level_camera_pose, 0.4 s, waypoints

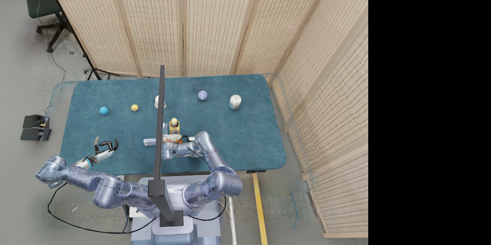R 69 1280 537, -14 29 95, 94 34 3, 71, tips -38 86 123, -49 144 131, -50 72 89, -62 74 75, -78 69 66. L -411 1133 482, -7 10 99, 94 34 3, 83, tips -18 72 135, -8 142 154, 16 64 116, 31 67 102, 47 63 92. Camera 1322, 0 89 46, 100 0 0
R517820384486529595594534503071t500500500i500500500m500500500r500500500l500500500 L397783371493510599594534503083t500500500i500500500m500500500r500500500l500500500

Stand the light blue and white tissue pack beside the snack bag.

R517821384486529595594534504089 L397783371492509599594535504089t500501499
